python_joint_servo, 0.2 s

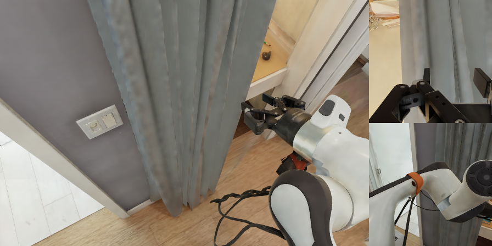R joints 17 -63 -52 -141 -9 146 -37, 409 -298 1308, 88 13 -45, -12 99 6, 60. Camera 138 -7 1857, 44 -17 -88, -35 -94 0
arm.servo_j([0.295, -1.094, -0.911, -2.456, -0.157, 2.544, -0.641])
arm.gripper.move(0.060)

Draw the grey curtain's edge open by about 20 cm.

arm.servo_j([0.341, -1.042, -0.950, -2.412, -0.181, 2.607, -0.670])
arm.gripper.move(0.059)
